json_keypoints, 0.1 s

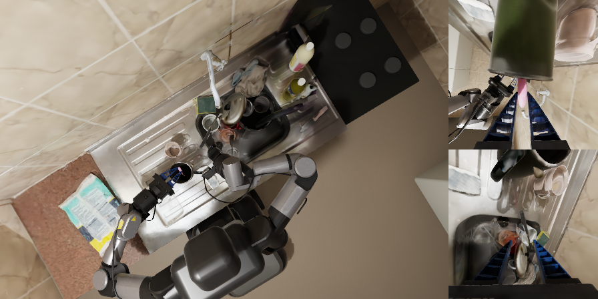R 376 -200 153, 46 9 -88, 83 30 46, 46. L 377 -10 199, 20 -91 -36, 95 28 -17, 19. Camera 312 -216 1423, 3 -2 -100, -51 -86 0
{"right": {"points": [320.9, -210.9, 259.4, 348.5, -209.3, 138.1, 403.4, -189.9, 168.7]}, "left": {"points": [352.3, 99.5, 241.7, 395.0, -4.5, 195.4, 358.5, -15.2, 202.0]}}

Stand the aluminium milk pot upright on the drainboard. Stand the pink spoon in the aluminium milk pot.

{"right": {"points": [320.6, -234.6, 252.2, 342.8, -252.7, 130.9, 394.4, -216.4, 153.5]}, "left": {"points": [349.4, 100.8, 213.5, 383.0, -5.8, 168.6, 364.2, -11.4, 172.3]}}
